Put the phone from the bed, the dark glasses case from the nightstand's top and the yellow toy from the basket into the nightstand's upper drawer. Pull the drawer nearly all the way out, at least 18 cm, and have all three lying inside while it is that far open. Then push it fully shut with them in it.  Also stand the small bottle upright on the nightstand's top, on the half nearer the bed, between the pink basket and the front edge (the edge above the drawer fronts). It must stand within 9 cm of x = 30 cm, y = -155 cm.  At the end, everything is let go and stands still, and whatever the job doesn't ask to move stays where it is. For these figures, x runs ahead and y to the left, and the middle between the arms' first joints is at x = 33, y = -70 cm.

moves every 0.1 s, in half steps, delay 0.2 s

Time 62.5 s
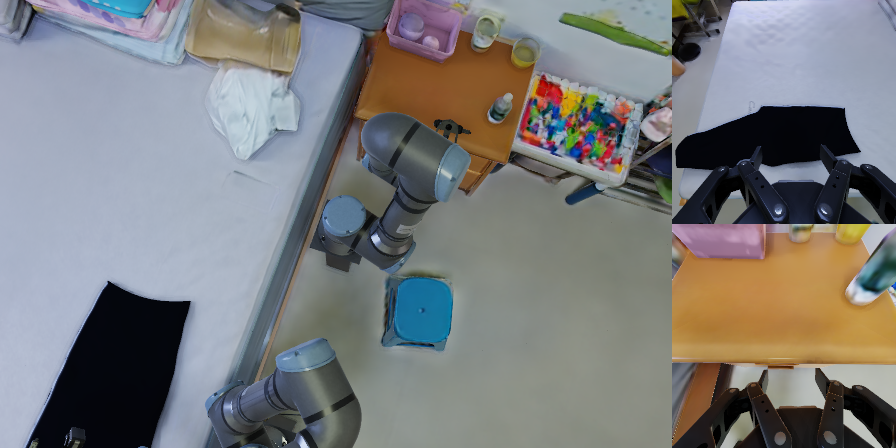C577 R586931416514588545596499472072 L357828198454588516533500594088

R576356528475490507500
R593354538470488507500
R609354548468488507500
R631362564468488507500
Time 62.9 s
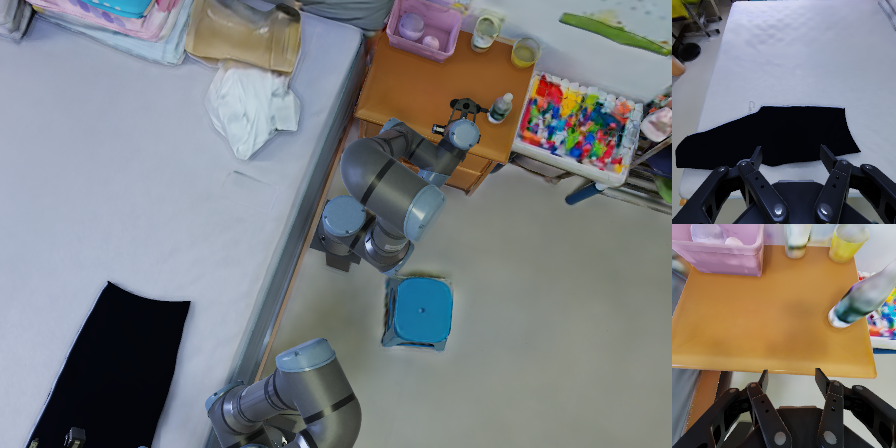C577 R595915420510593536597499476072 L357828198454588516533500594088

R647372575468488507500
R654408581472490506500
R656440582478492505500
R636474571486494504500
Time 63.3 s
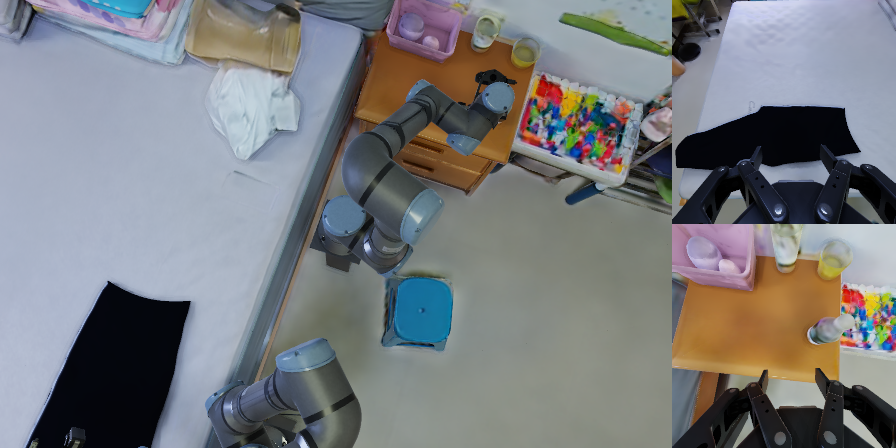C577 R609898428506597525598499481072 L357828198454588516533500594088

R615500558491496504500
R585514543
R561518530
R539516518
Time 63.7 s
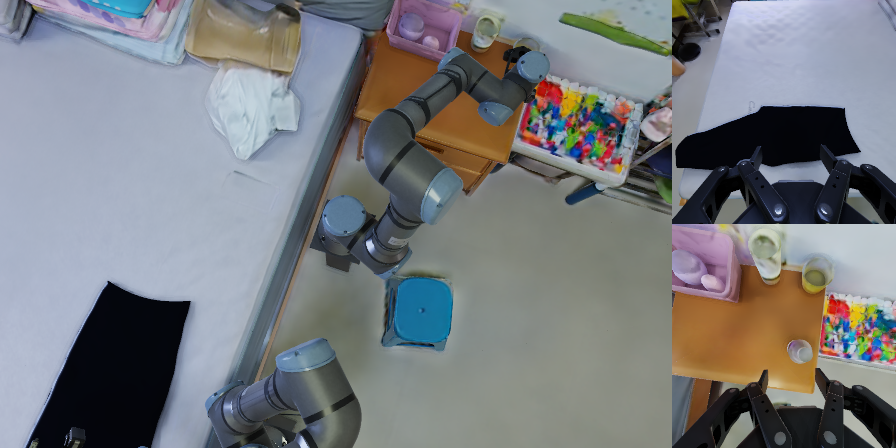C577 R627892438503598518599500484072 L357828198454588516533500594088

R523512507
R512510503
R506508499
R504508498
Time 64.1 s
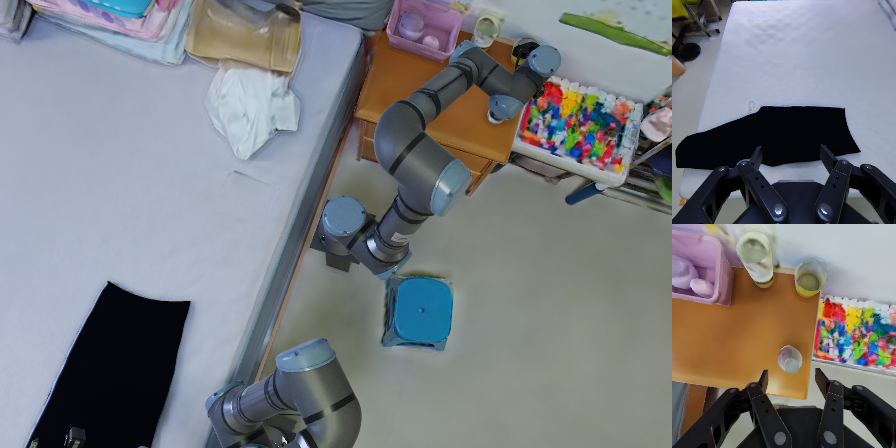C577 R632894440503598517599500485072 L357828198454588516533500594088

R501506497
R501506497
hold
hold
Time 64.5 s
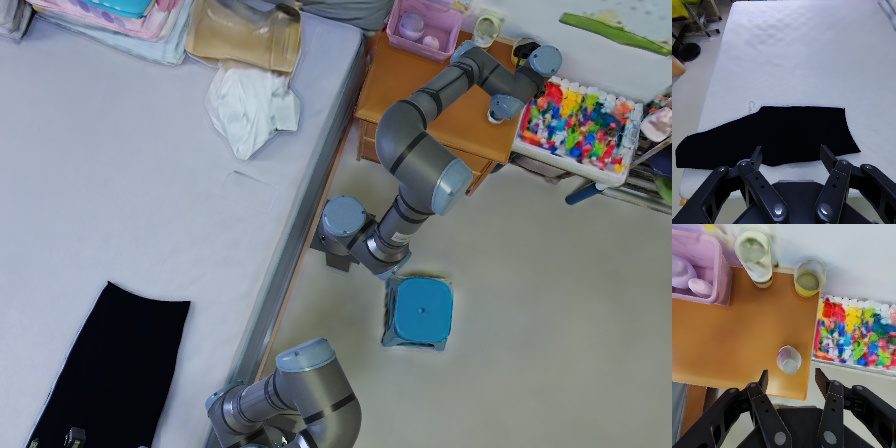C577 R632894440503599517599500485072 L357828198454588516533500594088

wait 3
R499508503
R497518503
R499532507
R498544510
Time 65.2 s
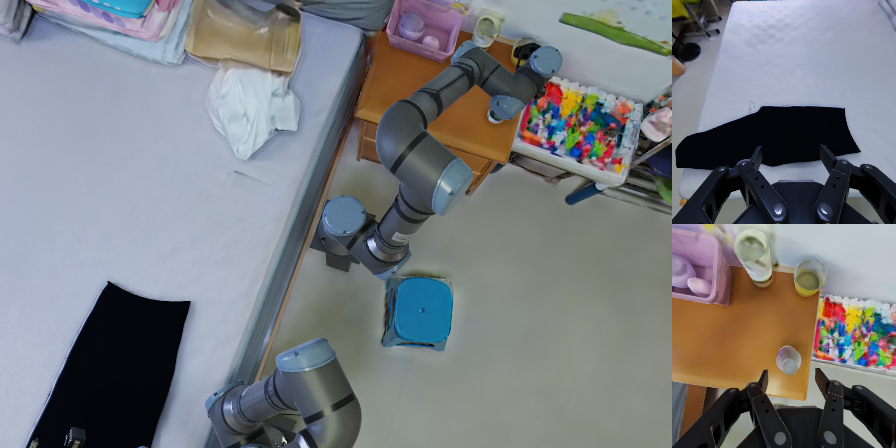C577 R632895440502599517599500485072 L357828198454588516533500594088

R498546510
R498546510
R499536507
R498528505
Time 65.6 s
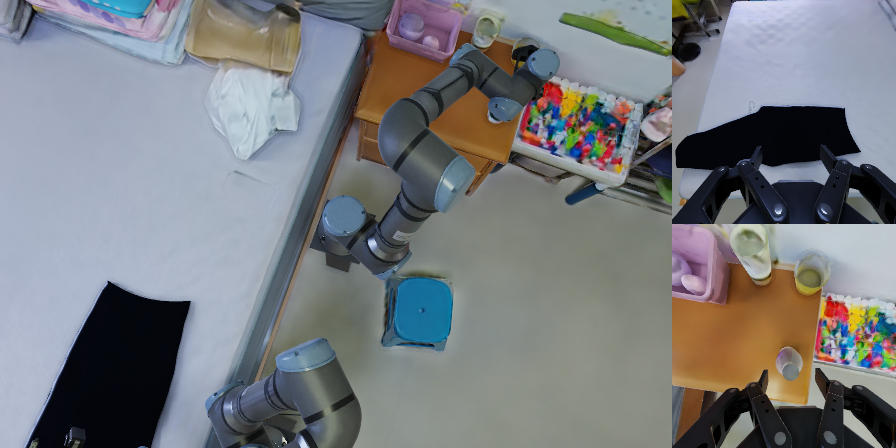C577 R632899441502599517599500485072 L357828198454588516533500594088

R498518505
R499510503
R499506503
hold
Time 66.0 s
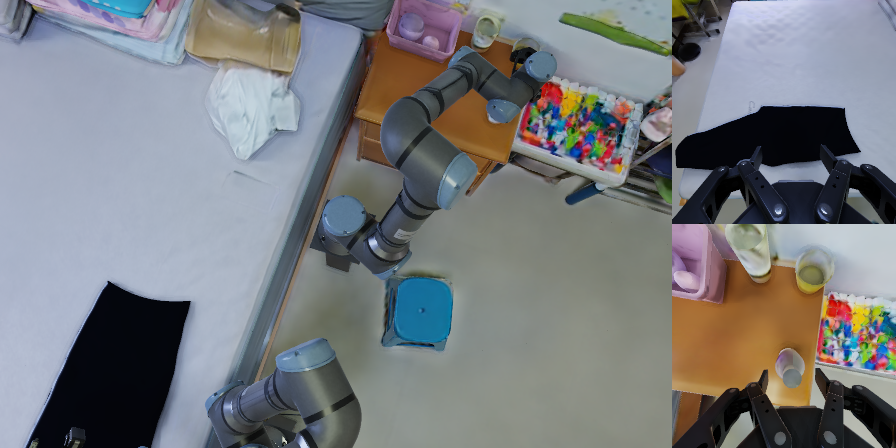C577 R632903442502599517599500485072 L357828198454588516533500594088

hold
hold
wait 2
R500498500499500498460
R500498500502500499460
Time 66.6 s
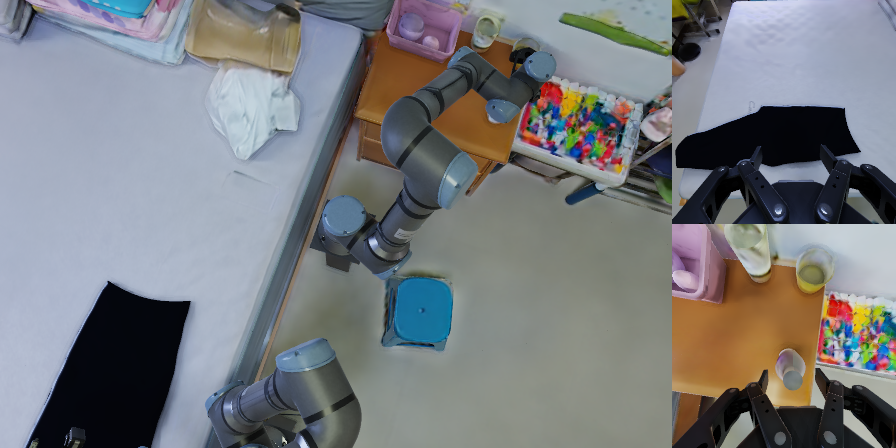C577 R632903442502599517599500485072 L357828198454588516533500594088

R500498500502500499460
hold
R500496500500500500460
R500496500500500500460
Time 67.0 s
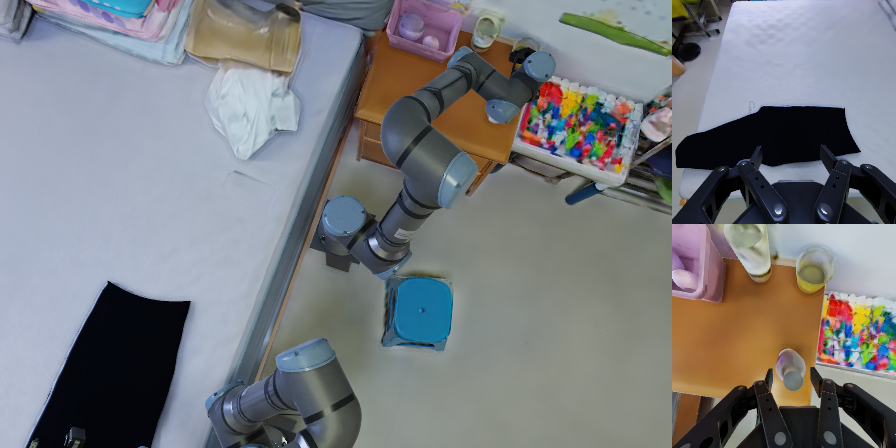C577 R632904442503599517599500485052 L357828198454588516533500594088

R500486500500500500468
R500474500500500500468
R483456505500498500470
R464442512500496500470
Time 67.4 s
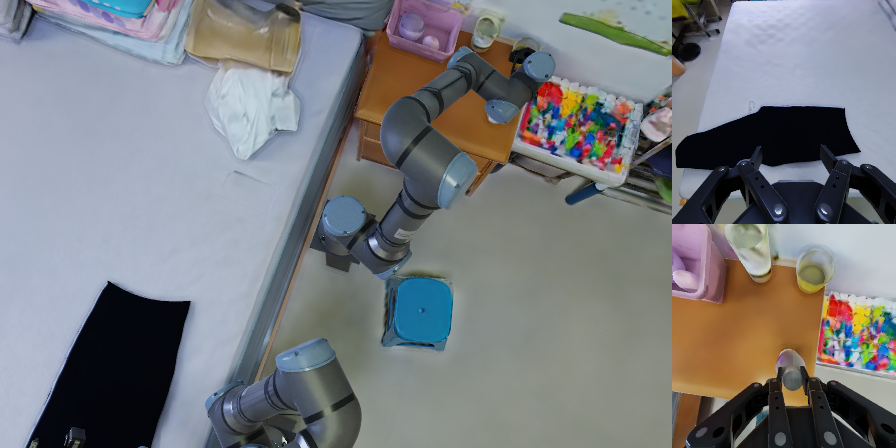C577 R632903442503599517599500485030 L357828198454588516533500594088

R418450523500492500470
R377460534500488500490
R337476548500484500490
R309486558500482500490
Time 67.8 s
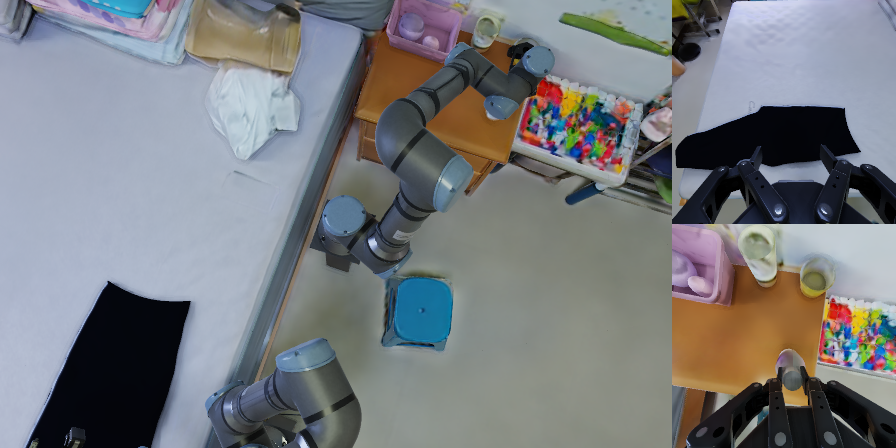C577 R628897443502598517599500486030 L357828198454588516533500594088

R292494564499480498490
R282500566499478498490
R276508562499478498490
R274514558500478500490
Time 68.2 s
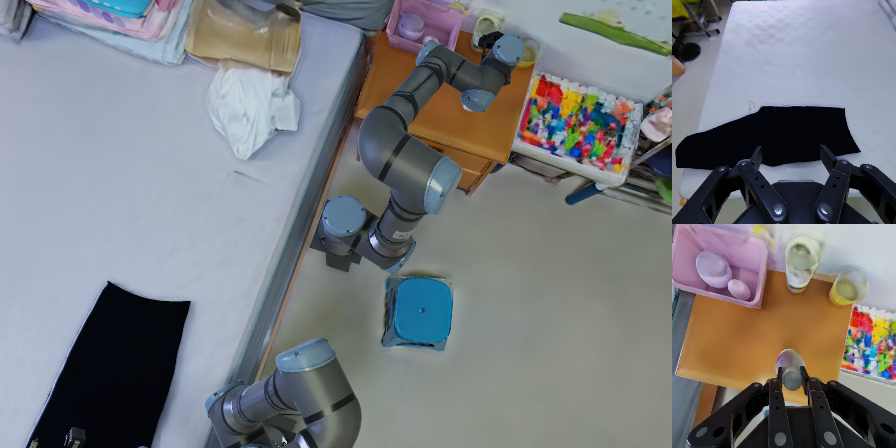C577 R606895450501598517600500493030 L357828198454588516533500594088

R284520552500478500490
R294522547500480500490
R327522539500482500490
R355518533500486500490
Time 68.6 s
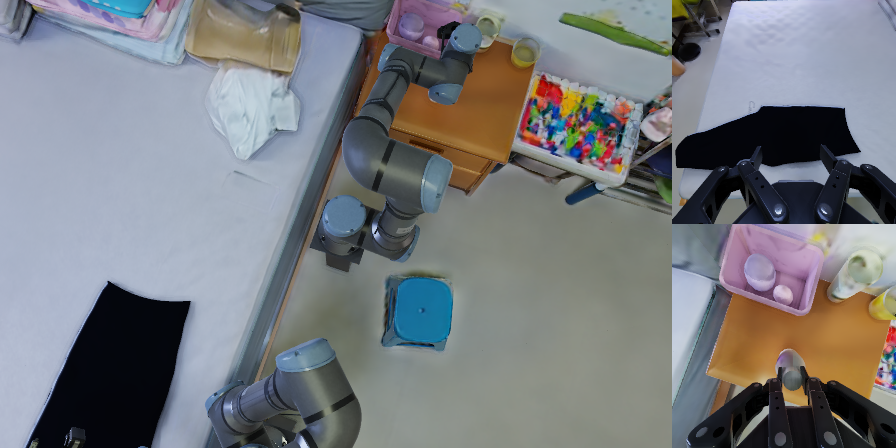C577 R580896457500598517600500502030 L357828198454588516533500594088

R393514525500490500490
R423510519500492500490
R453508512
R473504508
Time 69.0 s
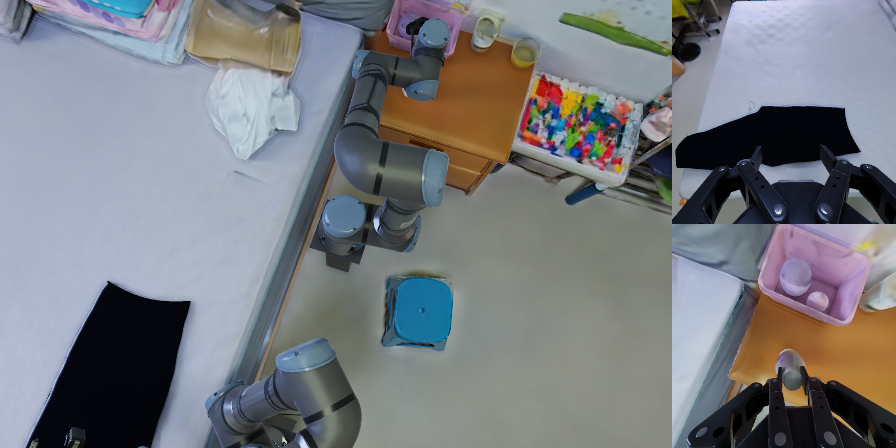C577 R562898461499598518600500509030 L357828198454588516533500594088

R486504504
R495502502
hold
hold
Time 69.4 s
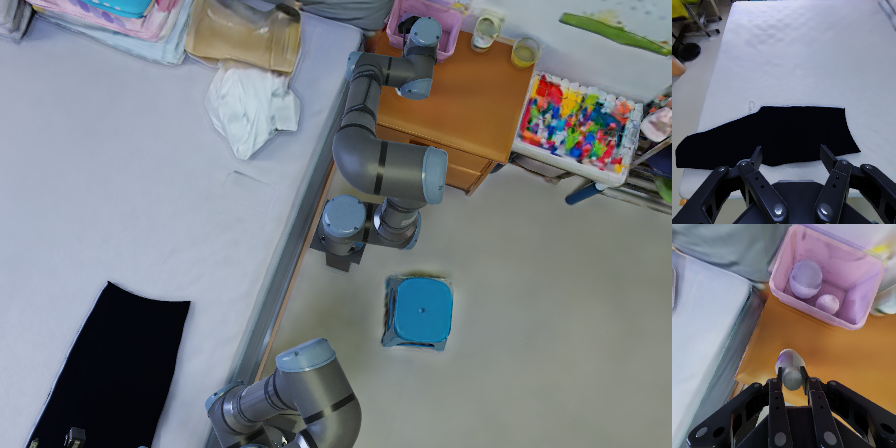C577 R557899462498598518599500511030 L357828198454588516533500594088

hold
R498510501
R500516500
R500524500
R500528500
R500526500
R499522498
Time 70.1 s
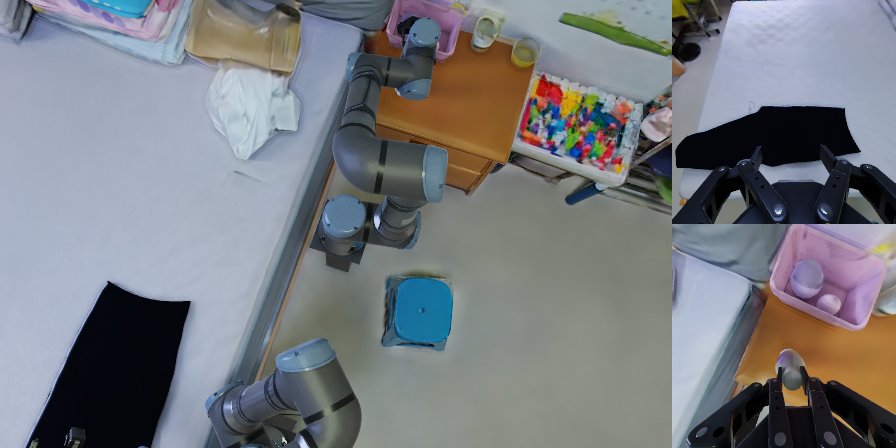C577 R557900463498598518599500511030 L357828198454588516533500594088

R499516498
R499510498
R500506500
R502504499
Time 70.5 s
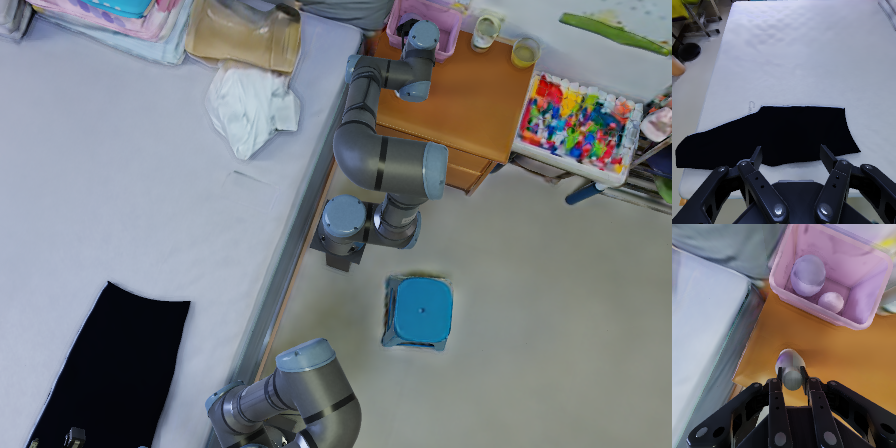C577 R557903463498598518599500511030 L357828198454588516533500594088

hold
hold
hold
hold
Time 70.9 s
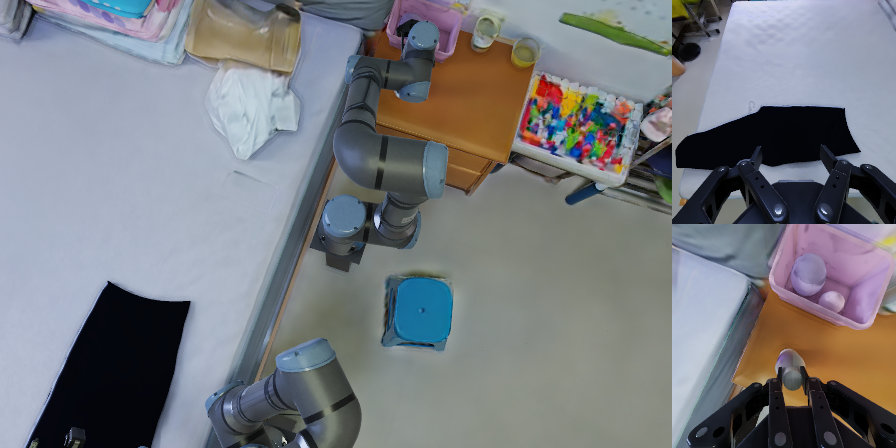C577 R557903463498598518599500511030 L357828198454588516533500594088

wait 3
R498498501500500500540
R498498501500500500540
R499488498500500500540
R498476496500500500540
R499444492500500500534
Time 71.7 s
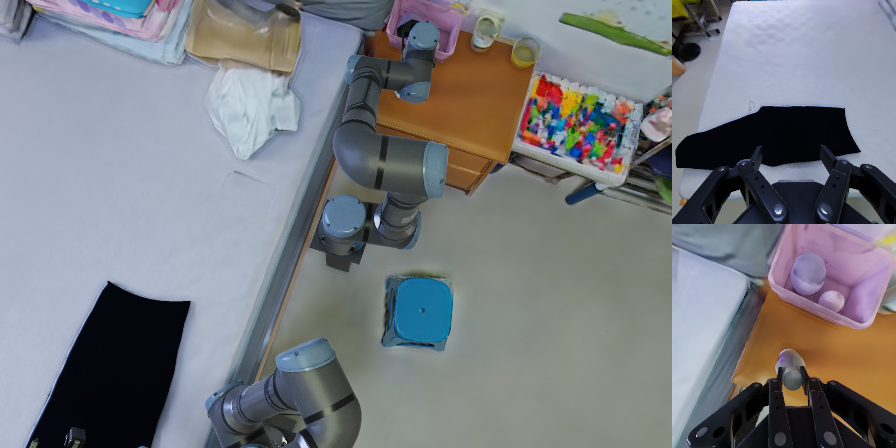C577 R557903462498598517599500511036 L357828198454588516533500594088

R501412487500500500519
R502392484
R503380481
R502396484
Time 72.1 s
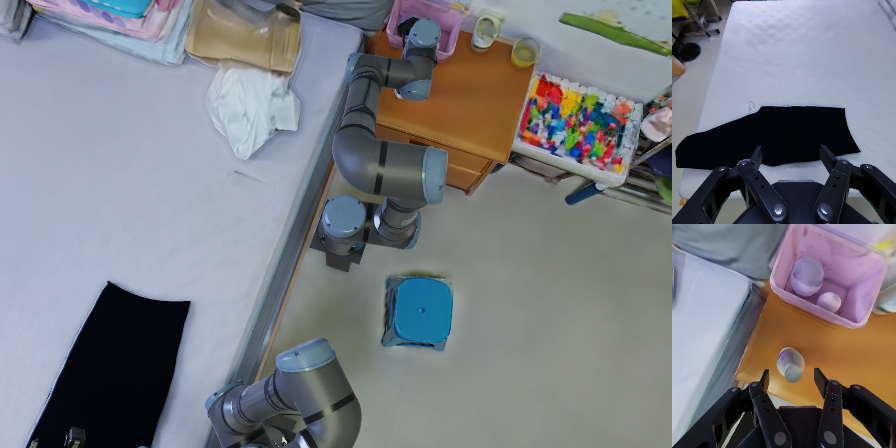C577 R557898461498599517599500511069 L357828198454588516533500594088

R501416487
R500444491
R499466494
R501480497
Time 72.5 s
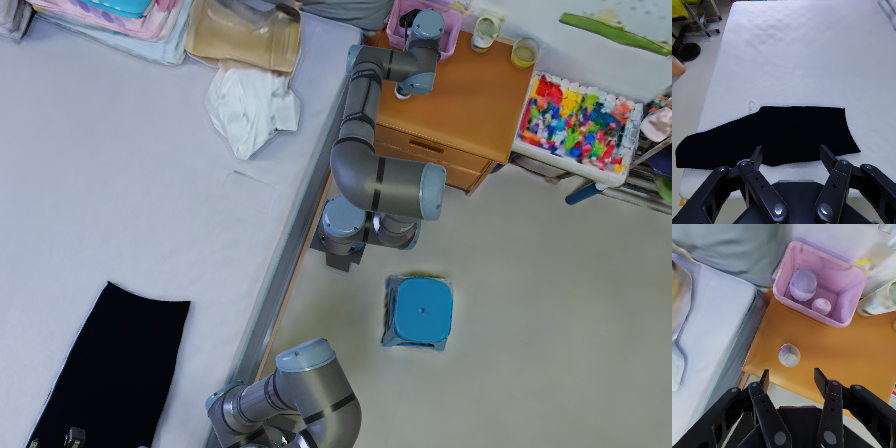C577 R557885459498599517599500511070 L357828198454588516533500594088

R501488497
R502494499
R500496500
hold
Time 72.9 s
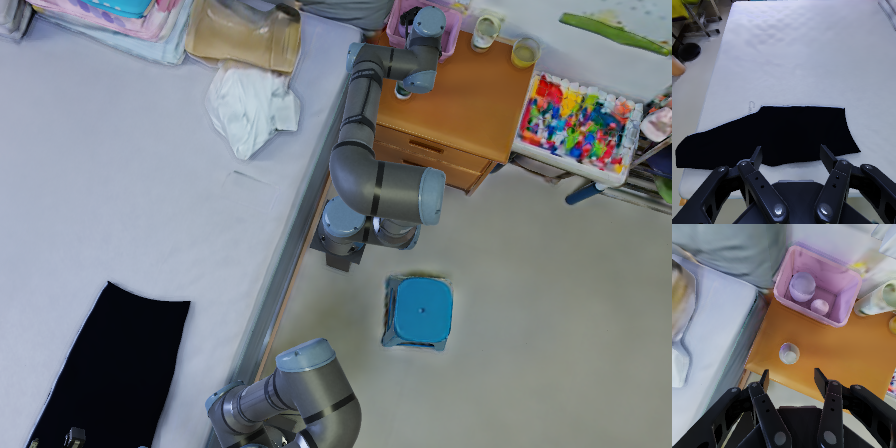C577 R557883459498599517599500511070 L357828198454588516533500594088

hold
hold
hold
hold
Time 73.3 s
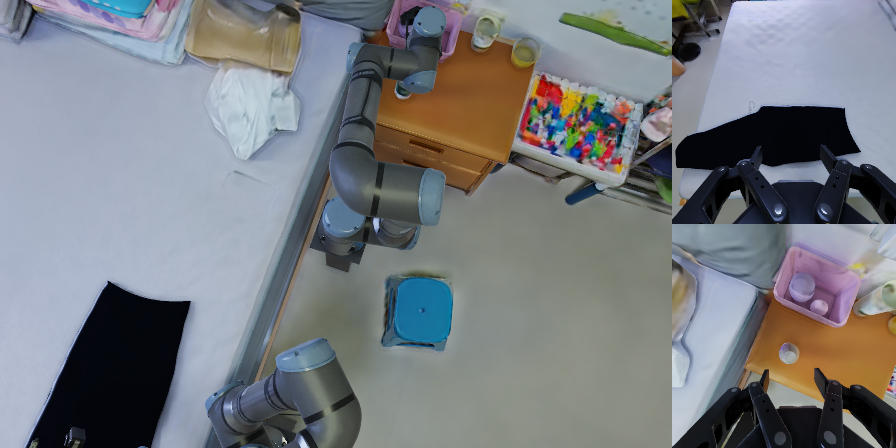C577 R557882459498599517599500511070 L357828198454588516533500594088

hold
hold
hold
hold
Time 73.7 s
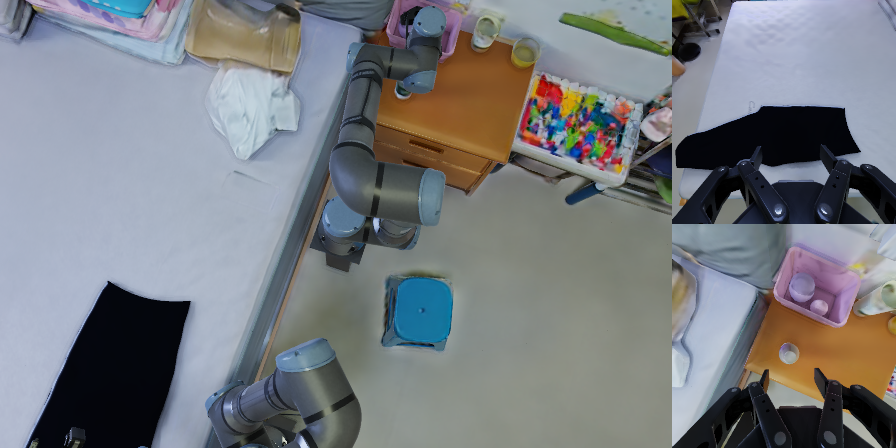C577 R557882459498599517599500511070 L357828198454588516533500594088

hold
hold
hold
hold
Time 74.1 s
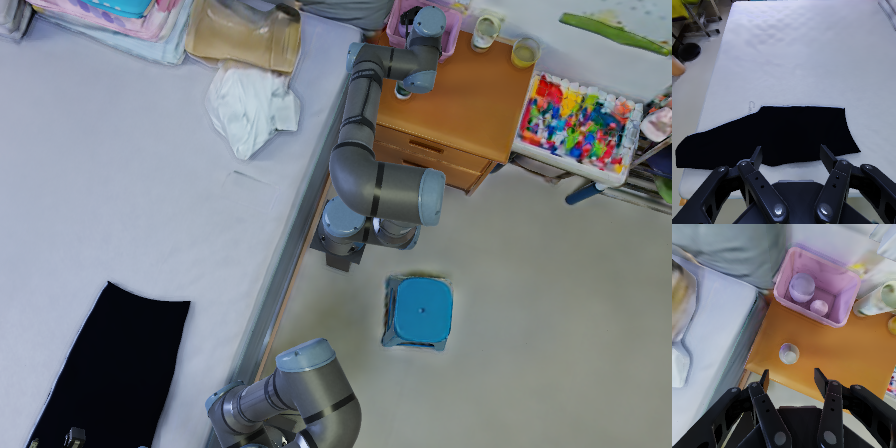C577 R557882459498598517599500511070 L357828198454588516533500594088

done
